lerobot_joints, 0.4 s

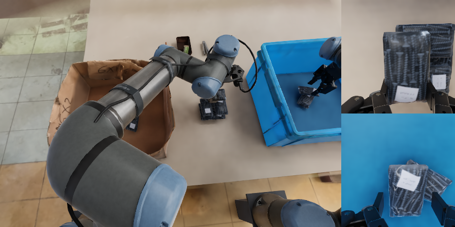R joints -114 -123 -87 -71 97 81, 521 -692 65, -12 19 -97, -95 27 17, 65. L joints -124 -124 -80 -64 88 55, 498 -166 110, -1 -5 -100, -100 1 1, 47. Camera 119 55 835, 39 -5 -92, -9 -100 2
{"right_j1.pos": -114.3, "right_j2.pos": -122.8, "right_j3.pos": -87.3, "right_j4.pos": -70.7, "right_j5.pos": 97.1, "right_j6.pos": 80.6, "right_grip.pos": 74, "left_j1.pos": -124.4, "left_j2.pos": -124.0, "left_j3.pos": -80.0, "left_j4.pos": -64.5, "left_j5.pos": 87.6, "left_j6.pos": 55.3, "left_grip.pos": 54}

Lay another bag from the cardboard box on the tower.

{"right_j1.pos": -114.1, "right_j2.pos": -123.8, "right_j3.pos": -89.1, "right_j4.pos": -68.1, "right_j5.pos": 97.2, "right_j6.pos": 80.8, "right_grip.pos": 74, "left_j1.pos": -124.4, "left_j2.pos": -125.1, "left_j3.pos": -80.8, "left_j4.pos": -62.7, "left_j5.pos": 87.6, "left_j6.pos": 55.3, "left_grip.pos": 8}
